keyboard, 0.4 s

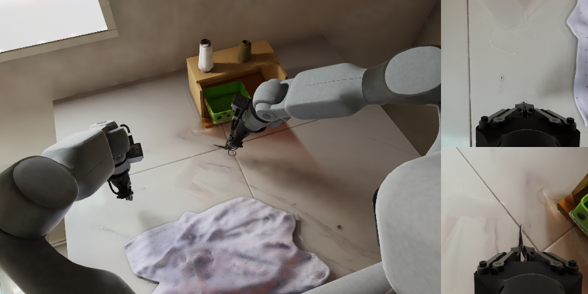R 19 912 610, -37 92 14, 30 -3 95, 10. L -266 919 429, 0 100 0, 33 1 -94, 2. Camera 961, 0 83 56, 100 0 0

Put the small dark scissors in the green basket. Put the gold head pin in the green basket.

R> d12 r45 w78 i12 q16 l5 x4 L> x2
